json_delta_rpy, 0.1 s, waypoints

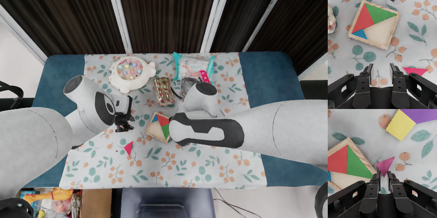R 449 -76 48, -19 25 -95, -81 -58 1, 12. L 501 120 89, -4 -36 -93, -100 9 1, 30. Camera 226 -21 840, 41 -1 -91, -2 -100 0

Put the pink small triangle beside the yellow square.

{"right": {"position": {"x": -5.3, "y": -14.9, "z": 0.0}, "rotation": {"roll": 0.1, "pitch": -0.2, "yaw": 4.7}, "grip": 0.00}, "left": {"position": {"x": -14.6, "y": 15.3, "z": 5.0}, "rotation": {"roll": 0.8, "pitch": -0.3, "yaw": 0.9}, "grip": 0.35}}
